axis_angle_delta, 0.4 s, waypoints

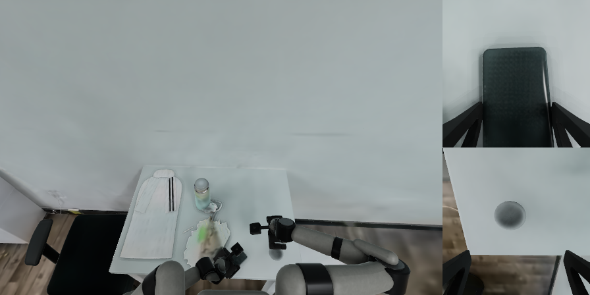R 293 -211 164, 0 -1 -100, 100 -10 0, 89. L 250 -31 16, 32 -48 -82, -83 -56 0, 64. Camera -60 14 1180, 66 -2 -75, -6 -100 -3

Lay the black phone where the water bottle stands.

right position: 0.2 -0.1 0.0
left position: 0.0 0.0 1.9; rotation: 0.35 0.66 -0.66 0.1; gripper: 2.3
